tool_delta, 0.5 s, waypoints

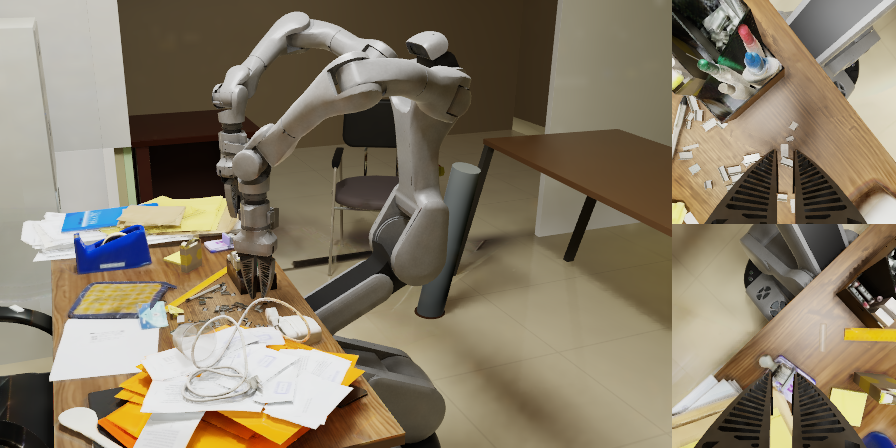R -291 701 2031, 0 100 1, -40 1 -92, 26. L -190 780 1638, 0 100 0, 94 0 -34, 20. Base. Camera 818, 0 34 94, 100 0 0

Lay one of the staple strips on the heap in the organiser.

R500500500499501500502 L502501517500500499499 B500500500
